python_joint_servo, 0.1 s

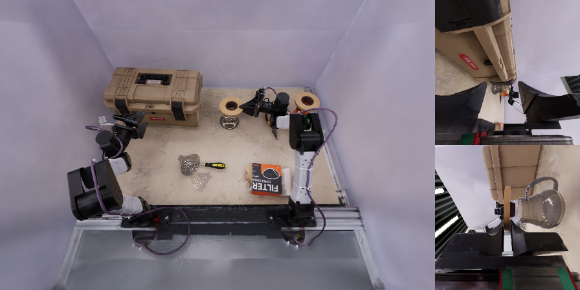R joints 2 138 84 54 -70 91, 499 -113 131, 30 95 -1, -2 0 -100, 12. L joints 23 83 25 56 35 -79, 386 331 190, 98 -20 -4, 0 -18 98, 75. Camera -110 11 854, 48 -1 -88, 0 -100 1
right.servo_j([0.037, 2.400, 1.460, 0.937, -1.223, 1.583])
right.gripper.move(0.012)
left.servo_j([0.401, 1.454, 0.442, 0.984, 0.607, -1.373])
left.gripper.move(0.075)

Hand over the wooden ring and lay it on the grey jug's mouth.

right.servo_j([0.037, 2.401, 1.461, 0.937, -1.226, 1.585])
right.gripper.move(0.000)
left.servo_j([0.420, 1.454, 0.454, 0.878, 0.426, -1.507])
left.gripper.move(0.076)
